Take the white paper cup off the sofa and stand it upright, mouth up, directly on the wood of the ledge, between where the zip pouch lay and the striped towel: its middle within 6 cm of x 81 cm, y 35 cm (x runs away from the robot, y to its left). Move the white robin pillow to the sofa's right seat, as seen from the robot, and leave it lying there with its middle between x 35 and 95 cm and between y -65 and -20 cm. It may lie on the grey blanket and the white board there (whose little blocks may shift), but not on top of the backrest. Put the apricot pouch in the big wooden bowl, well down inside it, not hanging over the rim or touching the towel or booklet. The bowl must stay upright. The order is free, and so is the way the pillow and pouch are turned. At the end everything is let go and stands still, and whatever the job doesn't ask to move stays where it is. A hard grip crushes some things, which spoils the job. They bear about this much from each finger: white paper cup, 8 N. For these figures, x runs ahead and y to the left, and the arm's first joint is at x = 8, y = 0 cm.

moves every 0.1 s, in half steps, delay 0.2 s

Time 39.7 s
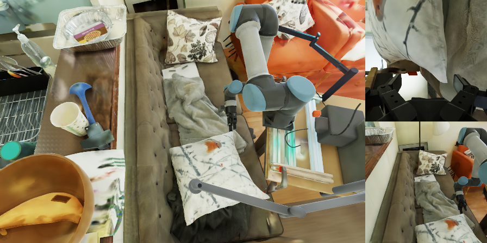C560 R584773386504531405498595531084

R501512455
R502508465
R502502482496500499480
R499498490493500498480
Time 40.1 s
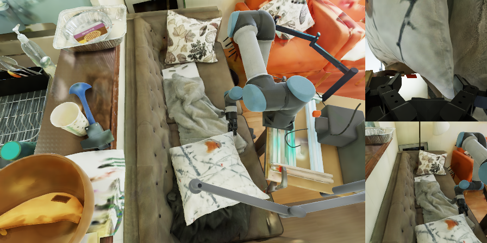C560 R584776377505531405498595531084

R499496499492500500466
R499496499492500500480
R500498497490500501477
R500498497489500500490
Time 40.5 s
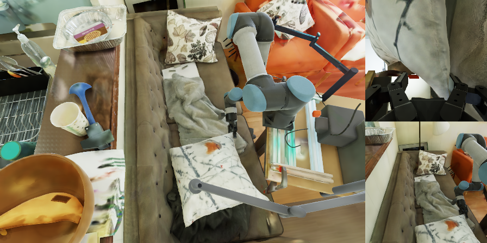C560 R584776376505527404499596527057

R500498497490500501483
R500496500492500500492
R500496500492500500484
R500498500490500498492
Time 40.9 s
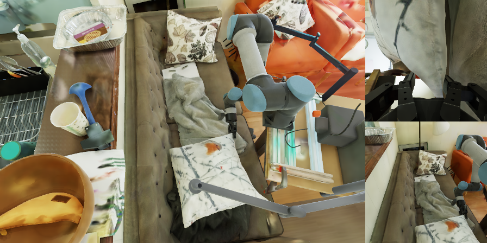C560 R584776376505521402499598521037

R499498499490500498467
R499498499492500500475
R500498500494500500475
R500500500497500500479
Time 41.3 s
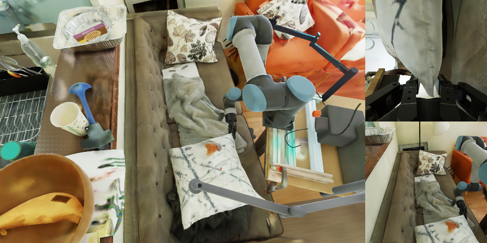C560 R584775376505516401499599516023

R500498500500500500480
R499498499500500500480
R494480503500504500490
R489464508500510500490
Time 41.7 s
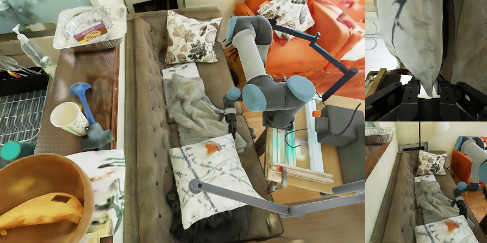C560 R584775376505514401499599514020

R484446512500514500490
R483440514500516500490
R481430518500514500490
R481424521500512500490
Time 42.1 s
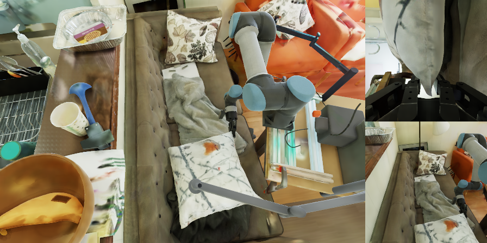C560 R582769377499514401500599514020

R483418528500510500490
R484416529500508500490
R485416531500508500490
R485420528500508500490
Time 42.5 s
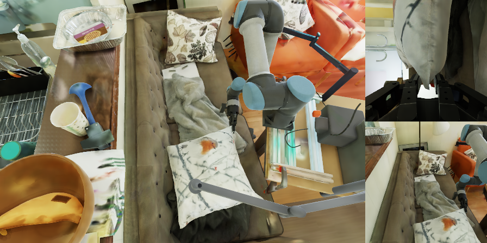C560 R579755381492514401501599514022

R487432524500508500490
R488444520
R493460513
R494470508500502500490
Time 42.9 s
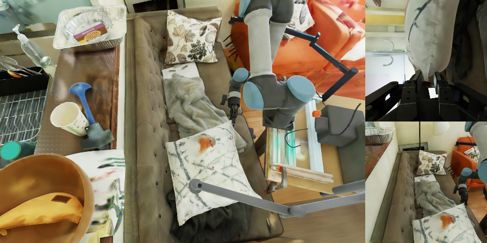C560 R577742386487514402502599514022

R497484503
R497490500
R500496497
R500496497
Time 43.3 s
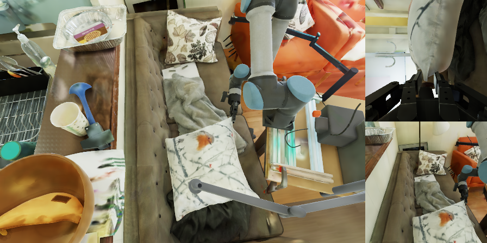C560 R576738388486514402502599514022

R500496497
R500496497
hold
hold
hold
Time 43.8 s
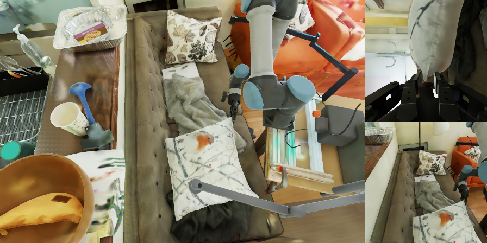C560 R576738387486514402502599514021

R508484514499506501490
R516470529497510500490
R533446554494520500490
R543432567494526500490
R551422584494532500490
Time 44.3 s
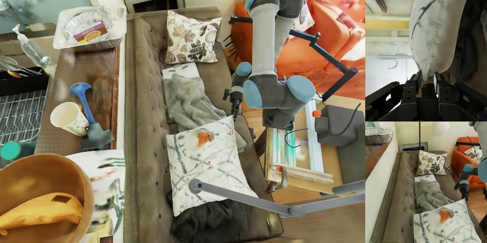C560 R578734391482513402503599512022

R551424590493534498490
R552430600490540498490
R549436606489544500490
R543454614493546504490
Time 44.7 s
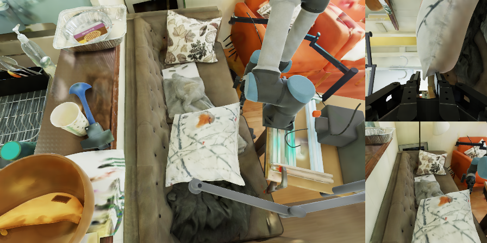C560 R586720405463508408505600507024

R539466621496548507490
R529496628500552511490
R522520629501554516488
R505556620503552517500
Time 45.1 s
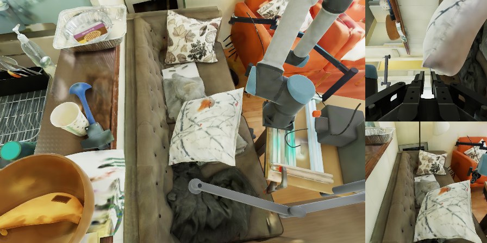C560 R594712426437503422503600501007

R500500500500500500500
R500500500500500500500
R504488493
R505520537501514504499
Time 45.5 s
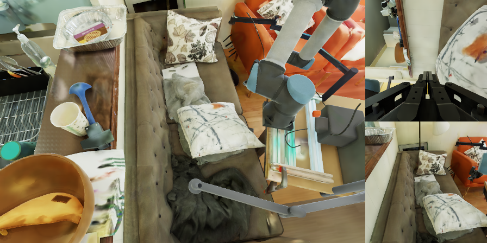C560 R595715439423498436497600501001

hold
R501504501
R501504501
R501504501
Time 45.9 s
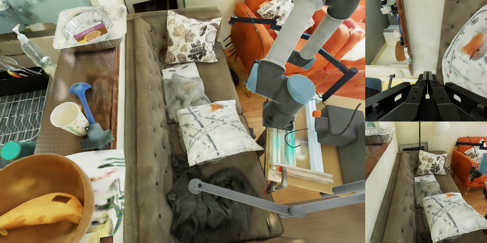C560 R595715440422497438496600501001

hold
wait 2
R486518505500500500514
R470534509501500499505
R445564517501502499517
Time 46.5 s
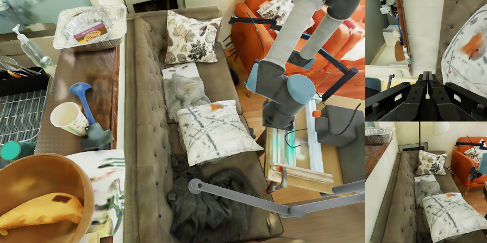C560 R595716441422498438496600501001

R426582521500504497506
R410602528499504499525
R405606528500504497519
R402610528500502497529
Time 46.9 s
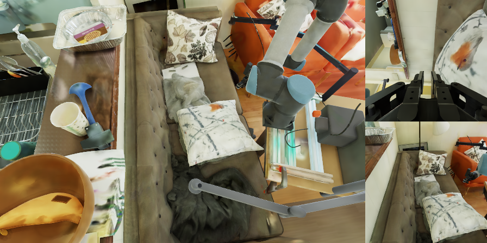C560 R585727444421499439498600502016

R402608528500504497517
R403610529500502497528
R403610529500504497516
R413604528500502497527
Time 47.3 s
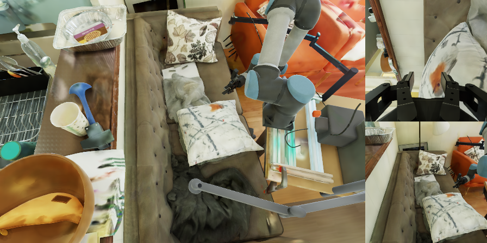C560 R568747449420501440499600502046

R423596527499504499515
R456578523499500499524
R481566521499496499512
R519546517499474499511
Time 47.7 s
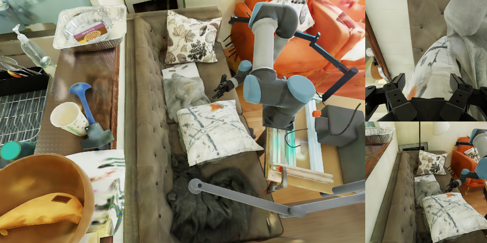C560 R553766455419502442501600502073

R539534515499456499500
R582518513499440499500
R609510512500436500500
R633502516499434501500
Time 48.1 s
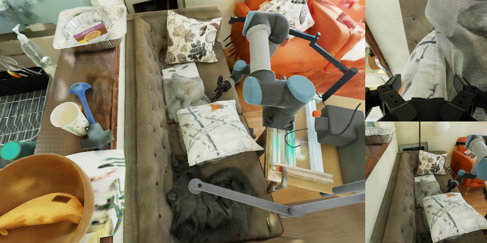C560 R556774458431502428502600501085

R637500515499434501500
R627498514497440500500
R617498512500446500500
R590498510499458501500
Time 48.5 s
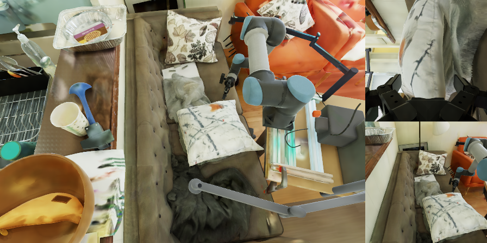C560 R580774461466502406501600501085

R575500508499464501500
R547500505497478500500
R531500503500484500500
R511500500
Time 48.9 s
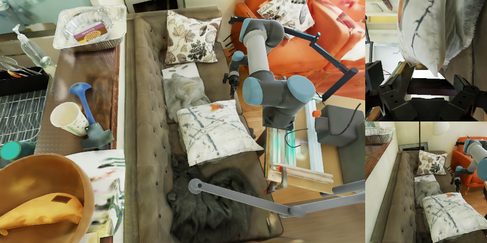C560 R596774463492501400500600501085

R504500499
hold
hold
hold
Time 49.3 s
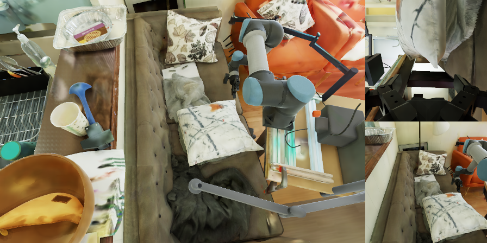C560 R599774463497501400500600501085

hold
R495500483
R491502464501502499500
R490502449
R488502447504502499500
R488502447
R487502449506502500500
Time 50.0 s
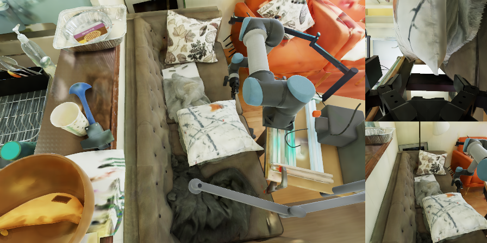C560 R597775456496502400501600502085

R488502450
R488502450
R491500462503500500496
R493500476
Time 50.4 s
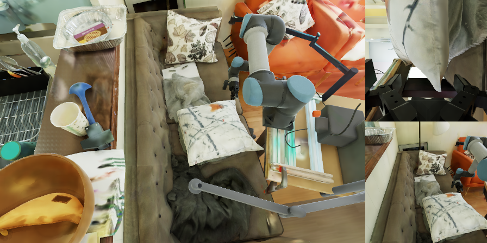C560 R595776446495504400501600504085

R497498491504500499480
R499498499503500500484
R499496501503500500468
R500498503503500500482
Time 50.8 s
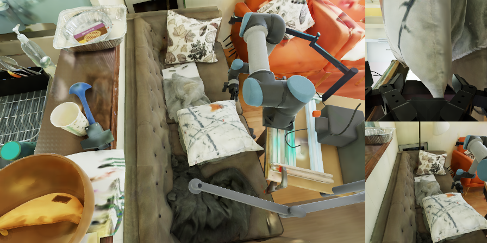C560 R594776442495506400501600506073

R499498501506500500468
R499498501506500500482
R499496501506500500460
R501498501506502500464
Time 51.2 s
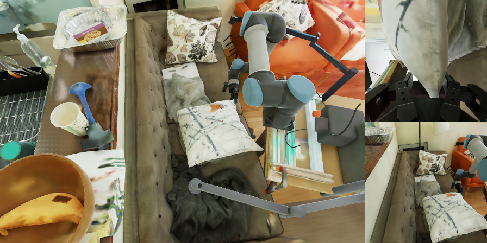C560 R594776442495508400501600508042

R501500501506502500465
R501502501503500500465
hold
hold
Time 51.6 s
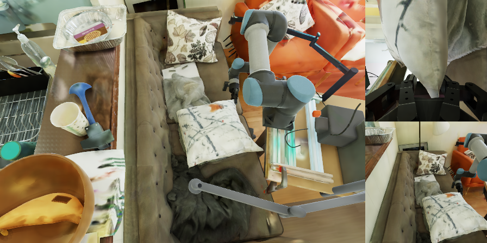C560 R594775442495510401501600510035

hold
hold
hold
hold
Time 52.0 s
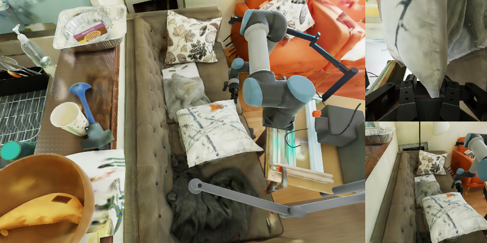C560 R594775442495510401501599510035

R507482493501504499490
R513466485501508499490
R519452479500512500490
R519450479499512501490
R515442478499510501477
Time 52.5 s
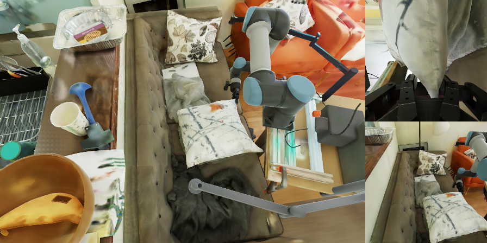C560 R596772440492511401502599511029

R510438476500508500479
R505432476500508500479
R502430479499506501479
R498426480499506501490
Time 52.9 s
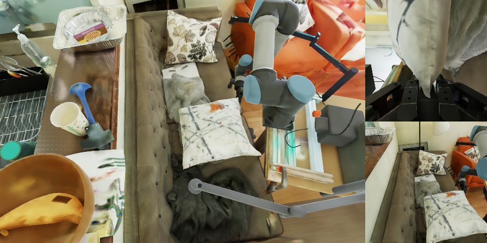C560 R598762437486512402502599511020

R495426483
R493428487497506500490
R493430490496508501490
R493434493497510503490
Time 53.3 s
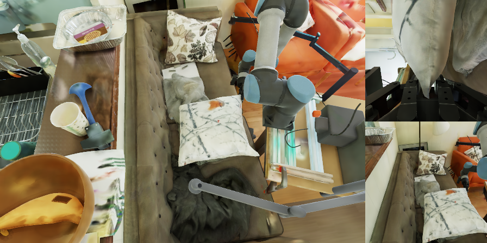C560 R598750434483512402503599512020

R492436494499512501490
R492448497499508501490
R493460498497508500490
R496478499
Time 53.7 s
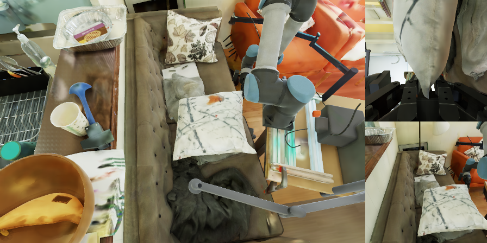C560 R597739433477512403503599512020

R497488497
R499494496
R499494496
R499496496
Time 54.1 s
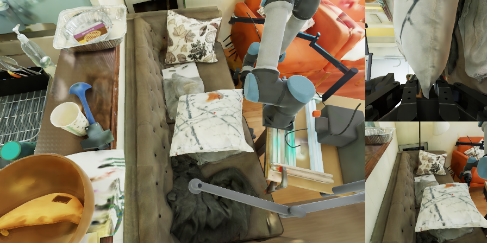C560 R596736434475512404504599512020

R500498497
hold
hold
hold
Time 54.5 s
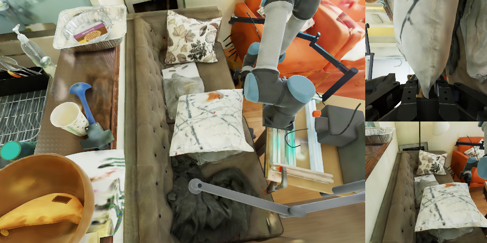C560 R596735433475511404503599510020

hold
R499500501499502501490
R497500506500506503490
R496500510500514503490
R496500513500518503490
R493500515500520503490
R493500515500520503490
R493500515500522503490
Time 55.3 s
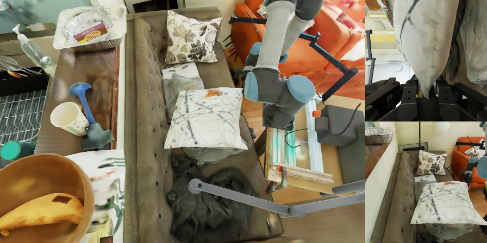C560 R596735435467510406503599510020

R493500515500522503490
R493502515500522503490
R493502515500522503490
R494502514500522503490
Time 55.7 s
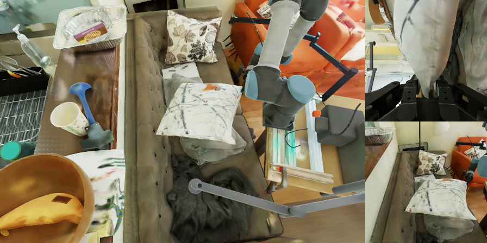C560 R594735438454510412502600510020

R491502514500522503490
R491504514500522503490
R491504514500522503490
R493504515500522503490
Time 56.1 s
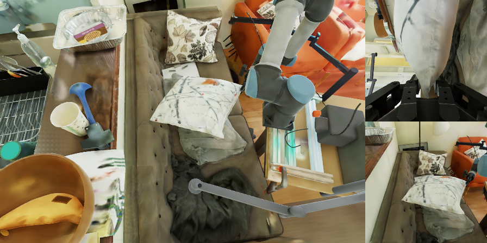C560 R593735441442509419502600510020

R491504517500522503490
R488508522499522501490
R487510527499522501490
R485510528499522501490
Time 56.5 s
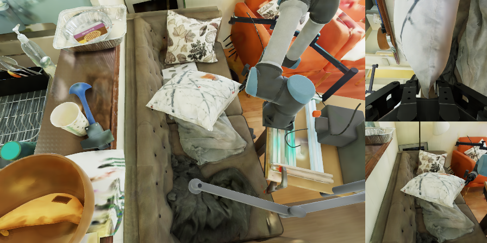C560 R592735444431508428501600509020

R484510529501522501490
R484512529501520501490
R484514529501520501490
R485516528500522503490
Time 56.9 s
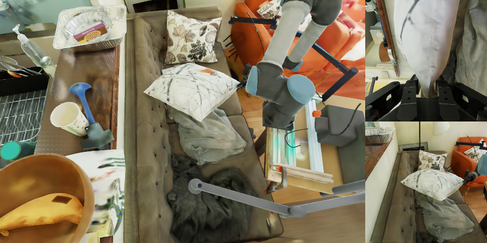C560 R589736449422507438502600509020

R485518528500522503490
R487518524501522501490
R487520521500520500490
R491518517500518500490
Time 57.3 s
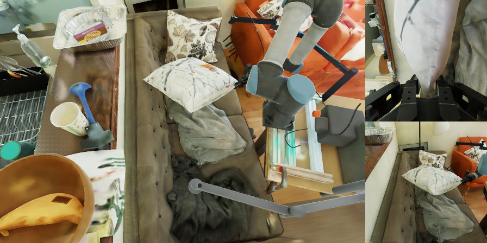C560 R586739455414506449501600509020

R493518515499516501490
R494522514501512501490
R494526514500508500490
R496534513
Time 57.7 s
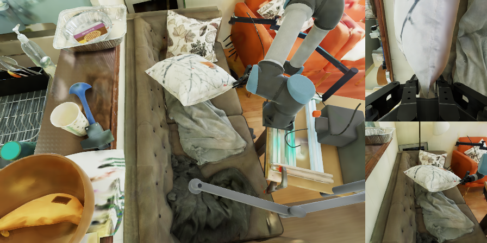C560 R585741458409505459502600509020

R497540511
R498546510
R500546506
R500538503
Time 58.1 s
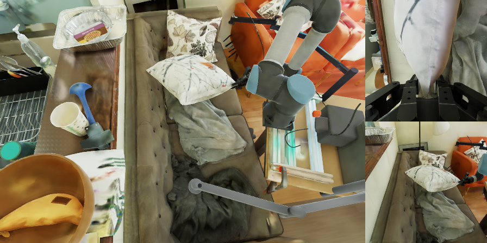C560 R584747460408505461502600508020

R501530501
R501516501
R501510501
R499504501
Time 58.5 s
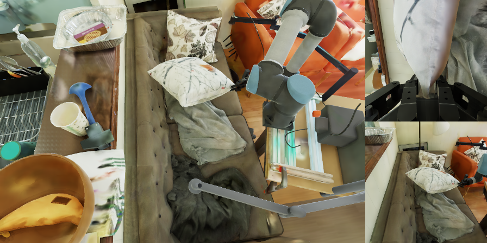C560 R584753461408505461502600508020

R499504501
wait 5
R500502500500500500540
R500500500500500500540
R501500501500500500540
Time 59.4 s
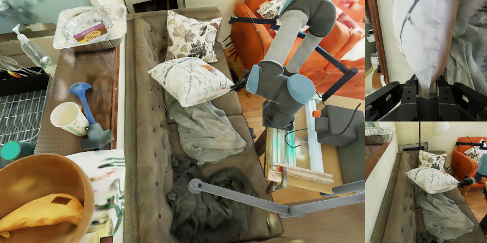C560 R584754461408505461502600509020

R501500501500500500540
R523504503500502500540
R542508506500504500531
R565514512500506500519
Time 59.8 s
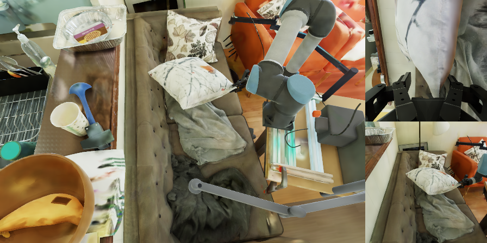C560 R585754461408505461502600509060

R570516515500506500506
R573516515500508500500
R571514513500506500500
R554510509500506500500
